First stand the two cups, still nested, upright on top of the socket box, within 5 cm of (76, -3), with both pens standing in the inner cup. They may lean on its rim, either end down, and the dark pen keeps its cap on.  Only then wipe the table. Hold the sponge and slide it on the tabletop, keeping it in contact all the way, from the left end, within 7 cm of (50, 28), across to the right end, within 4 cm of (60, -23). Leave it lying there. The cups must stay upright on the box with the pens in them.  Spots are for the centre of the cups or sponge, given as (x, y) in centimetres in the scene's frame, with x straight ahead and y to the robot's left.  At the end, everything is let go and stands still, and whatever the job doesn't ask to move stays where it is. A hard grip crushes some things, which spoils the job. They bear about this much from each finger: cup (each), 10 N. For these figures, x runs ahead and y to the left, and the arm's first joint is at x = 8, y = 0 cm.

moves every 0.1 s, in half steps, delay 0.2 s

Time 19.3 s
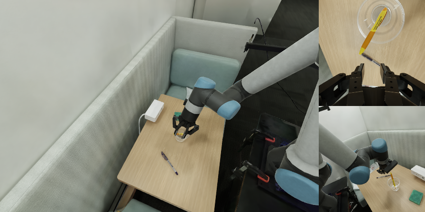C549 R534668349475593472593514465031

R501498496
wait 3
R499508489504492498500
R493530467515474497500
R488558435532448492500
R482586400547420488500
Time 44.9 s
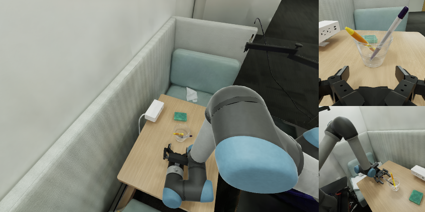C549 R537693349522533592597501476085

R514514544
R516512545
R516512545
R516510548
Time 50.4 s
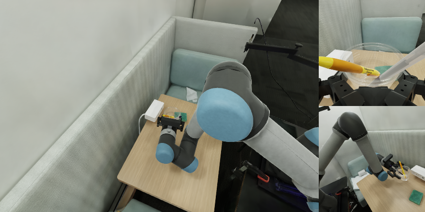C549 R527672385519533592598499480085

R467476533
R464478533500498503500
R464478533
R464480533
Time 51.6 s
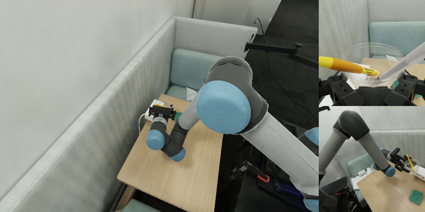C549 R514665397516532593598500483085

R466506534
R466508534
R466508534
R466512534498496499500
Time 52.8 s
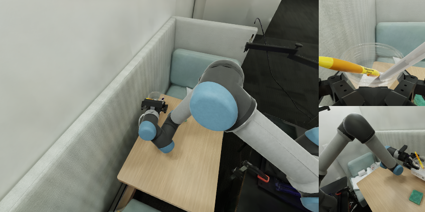C549 R504667407514533594599500486085

R499532502
R500530500
R500528500
R500526500
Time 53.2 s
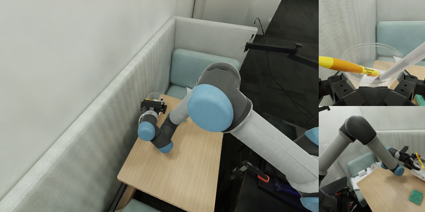C549 R503669408514533593599500486085

R501524498
R500522497
R501520496
R501520496
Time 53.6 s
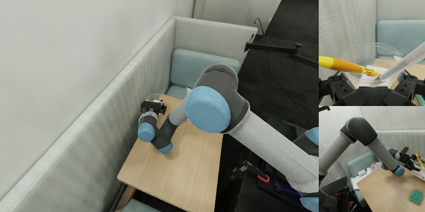C549 R503671408514533593599500486085

R499518494
R499518494
R499516494
R501516493
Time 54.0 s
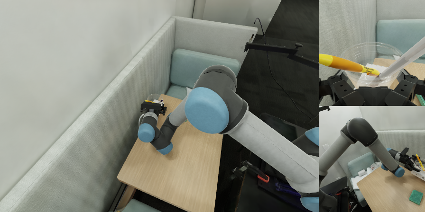C549 R503672408514533593599500486085

R501516493
R501514493
R501514493
R499514492
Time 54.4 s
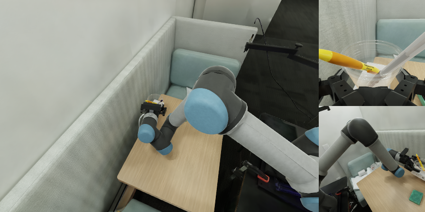C549 R503673407514533593599500486085

R499516492
R499516492
R501516493
R501514493
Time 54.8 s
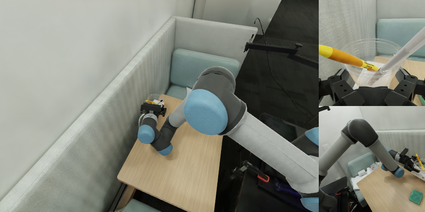C549 R503674407514533593599500486085

R502512494
R501510496
R501510496
R501508496
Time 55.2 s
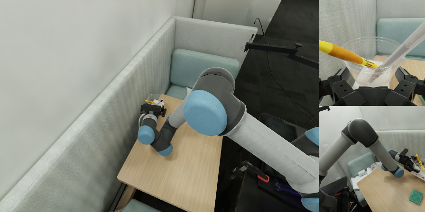C549 R503675406514533593599500486085

R500506497
R500504497
hold
hold
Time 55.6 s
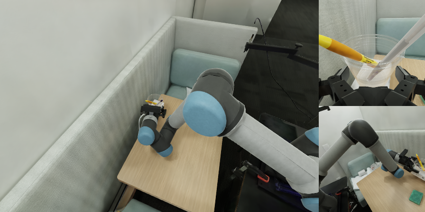C549 R503676406514533593599500486085

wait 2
R497498490
R496498479
R496498466
R495496458
R494494455
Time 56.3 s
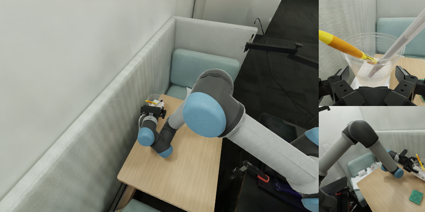C549 R503677404514533593599499486085

R493492454
R493490454
R494490452
R497488452500500503500
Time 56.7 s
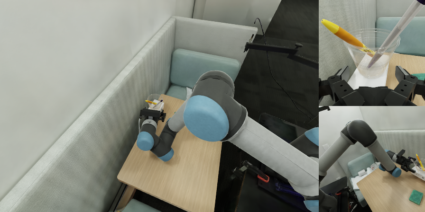C549 R502677399514533593599499486085

R502488451499502504500
R510488455498504506500
R516488457498506506500
R523488460497508508500
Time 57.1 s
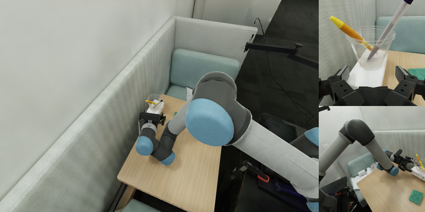C549 R502677393514533593599500485085

R529488462494510508500
R534488466494510508500
R536488467493510509500
R539490469493510509500
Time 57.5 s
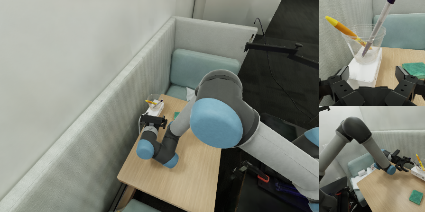C549 R505677388516535592598502482085

R538490471494512511500
R541492474493512512500
R541492476492514514500
R544494479489516514500
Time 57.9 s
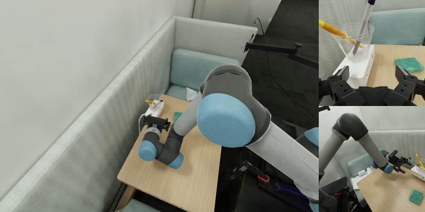C549 R510676384519539590597505477085

R546496483488518516500
R547498488486520517500
R548500494485522519500
R548500500484524521500
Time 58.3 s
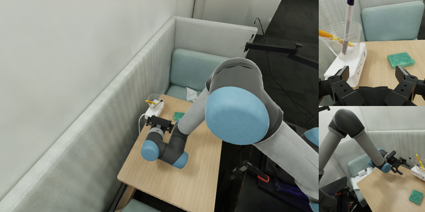C549 R516677382523544587595510470085

R550502504484526521500
R551502506483528522500
R549504508483528522500
R548504510483528522500
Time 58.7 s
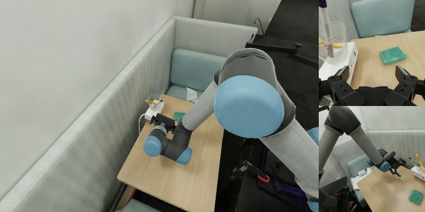C549 R521677382527551582591515461085

R548504510483528522500
R547504511483528522500
R549504512482528524500
R549504512483528525500
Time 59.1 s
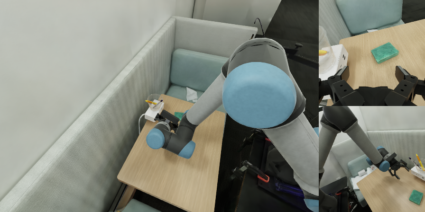C549 R527679383531559574584519449085

R549506512483528525500
R547506514483530525500
R546506516480530525500
R545508517479532527500
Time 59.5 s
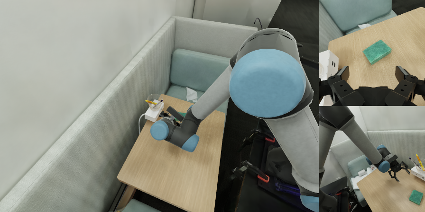C549 R532680384533567566576523439085

R541510519478534528500
R538512522477536530500
R536512525477538530500
R532514530475540532500
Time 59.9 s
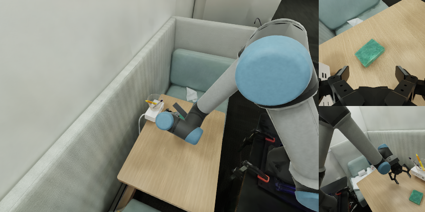C549 R538682386533576555564525427085

R528514532475540532500
R524516534474540533500
R520516536476542534500
R517516536476542534500
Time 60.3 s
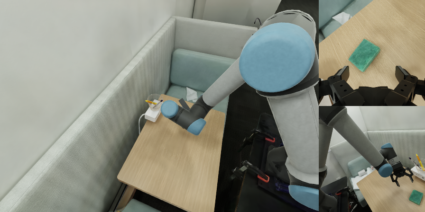C549 R541684389531585542548524416085

R515516539475542536500
R512516540475542536500
R511516541473542535500
R508514542473542535500
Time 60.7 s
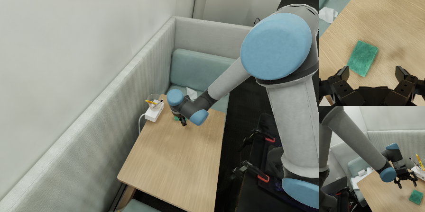C549 R544687394525593527530520407085

R508514542474540533500
R504508534482532526500
R504508534483530525500
R504508531484528523500
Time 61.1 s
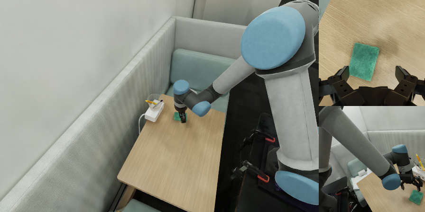C549 R545690398515598513511512401085

R504510528486524522500
R503514525486522517500
R504516521488520516500
R504518518489518514500
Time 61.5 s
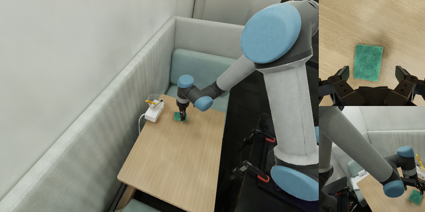C549 R545691401507600506500506400085

R503518515491514511500
R503518512493512509500
R501518508495508506500
R501516506496506505500
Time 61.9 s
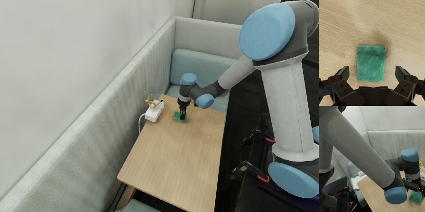C549 R546694403502600501492501400085

R501516506
R501514506
R501512506
R500510503
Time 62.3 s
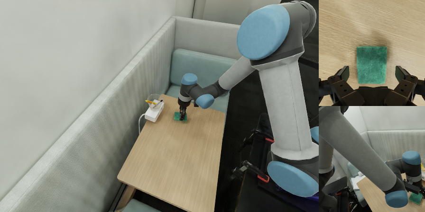C549 R546696404501600500491500400085

R500510503
R500510503
R500508503
R500508503
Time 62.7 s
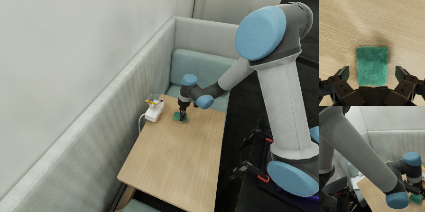C549 R546697404501600500490500400085

R500508503
R500508503
R499508502
R499508502
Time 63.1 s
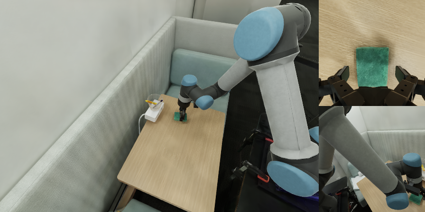C549 R546698404501600500490500400085

R499508502
R499508502
R499508502
R499506502
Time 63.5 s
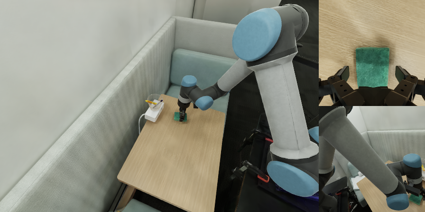C549 R546699404501600500490500400085

R499504502
hold
hold
hold
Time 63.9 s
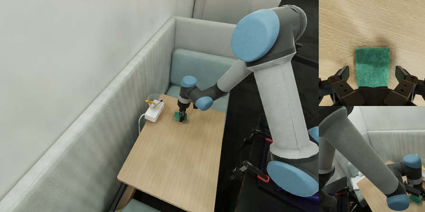C549 R546700404501600500490500400085

hold
R502500501499502502460
R502498501499502502460
R502498501499500502460
hold
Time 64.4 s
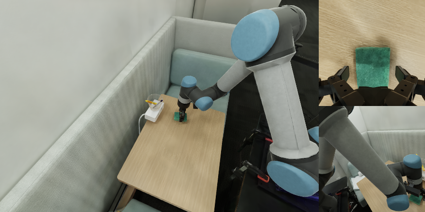C549 R546700404500600500490500401081

R500488500500500500460
R501478498500500500460
R501468498501500498460
R500460500501500498460
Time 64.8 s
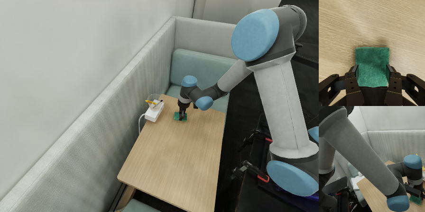C549 R546700404500600499490499401047

R500456500501500498460
R500454500
R498464499
R498474499
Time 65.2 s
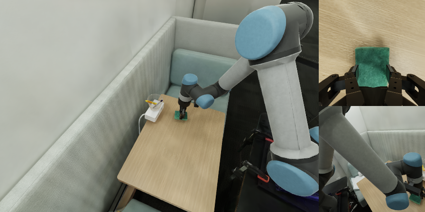C549 R546695404500600499489499401047

R498482499
R498488499
R498492499
R498494499
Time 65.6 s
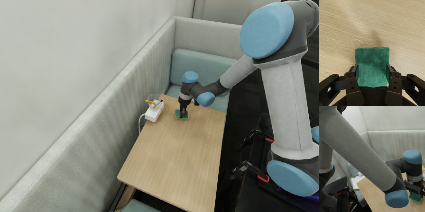C549 R546693404500600499489499401047

R500496500
hold
hold
hold
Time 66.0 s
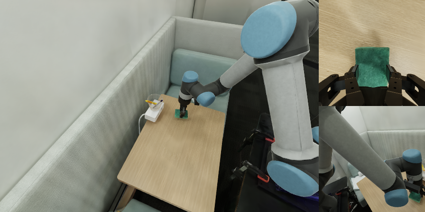C549 R546692404501600500490500401047

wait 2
R493502492
R478502470499502502490
R454502439499506502490
R427502395499510502490
R403502354502512501490
R386502310502516501490
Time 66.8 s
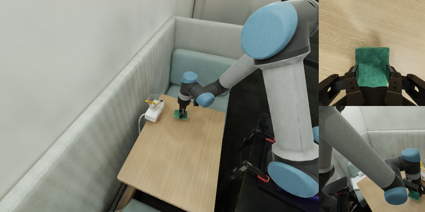C549 R543692400500600499488500401047

R380502273502518501490
R407500316500514500490
R413500296500516500490
R422500277500518500490
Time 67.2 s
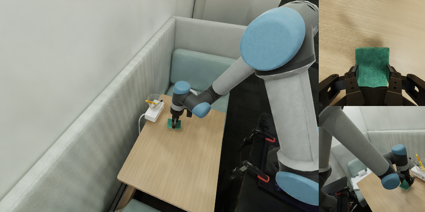C549 R528693375500600500481500402047

R429500250500520500490
R447500297502516501490
R459500288502516501490
R474498290502516501490
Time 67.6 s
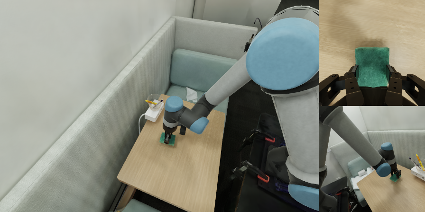C549 R520693351501600500475500403047

R483498284500516500490
R493498294500516500490
R500498320500514500490
R504500364500512500490
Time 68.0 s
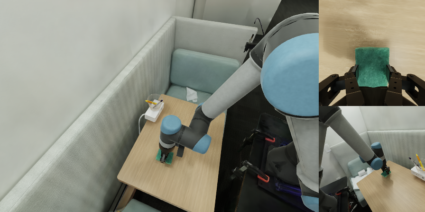C549 R517693326501600500469500405047

R503500411499508502490
R502500448
R500498474
R500498487
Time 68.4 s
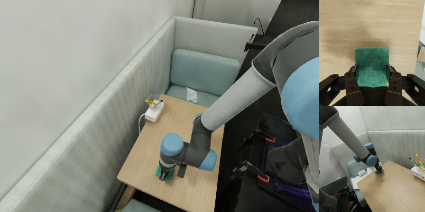C549 R518693311501600500464500407047

R499498494
hold
hold
hold
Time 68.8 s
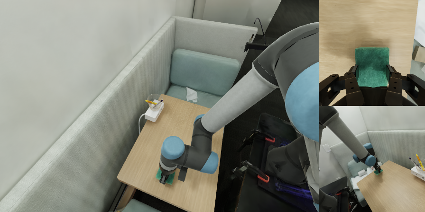C549 R518693309500600500464500407047

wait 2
R499512502
R499524502
R499536502
R502544501
R502542501
R502540501
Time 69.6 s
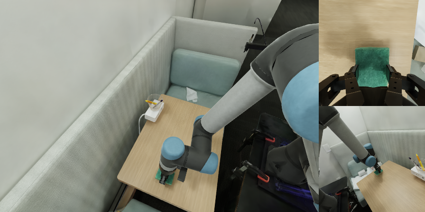C549 R517695309499600500464499407047

R504532508
R506526515
R510518520
R512514527
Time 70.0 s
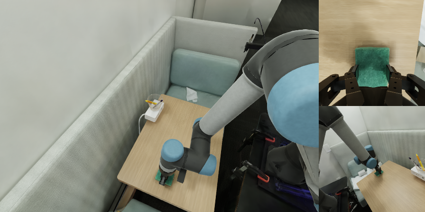C549 R517698310499600500464499407047

R515510529
R517510533
R519508538
R519508540
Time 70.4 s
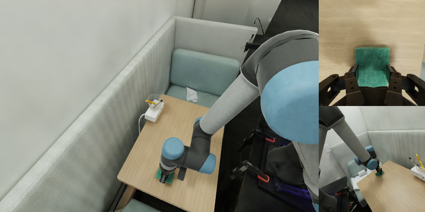C549 R518699313499600500464499407047

R522508543
R521506544
R523506546
R521506544
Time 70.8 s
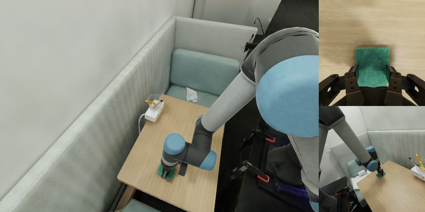C549 R520699318499600500464499407047

R520504546
R520504546
R520504549
R520502546
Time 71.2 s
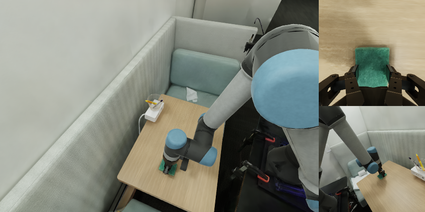C549 R523700324500600499464499407047

R519502548
R520502546
R519502548
R519500548
